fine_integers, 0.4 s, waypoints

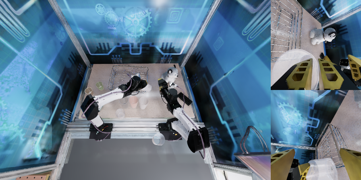R 321 -208 235, 95 31 -10, -1 -28 -96, 93. L 322 -84 231, 59 -65 -48, -7 -63 77, 11. Camera -170 -1 953, 51 0 -86, 0 -100 0
32072,-20793,23504,-15881,8583,-11208,9300,32212,-8428,23080,21405,2670,7431,1069

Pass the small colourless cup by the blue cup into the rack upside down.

32327,-17193,24689,-13162,10107,-10100,9300,37252,-6309,28311,16216,5028,5850,0
